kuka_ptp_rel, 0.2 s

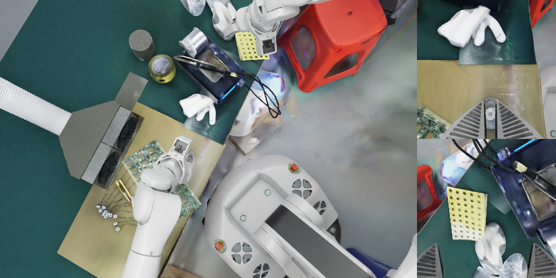R joints 82 -27 -162 -95 8 11 39, 601 -309 191, 29 -18 -94, 51 86 -1, 119. L joints -4 54 68 -117 -40 66 -31, 473 79 60, 13 -36 -92, -94 -34 0, 14. Camera 333 120 1074, 12 -12 -98, -71 -70 0

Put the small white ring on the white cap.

R: GRIP(120.0)
L: PTP_REL {A1 -1.94, A2 0.28, A3 3.25, A4 0.65, A5 -2.84, A6 -1.62, A7 2.61}
L: GRIP(9.6)
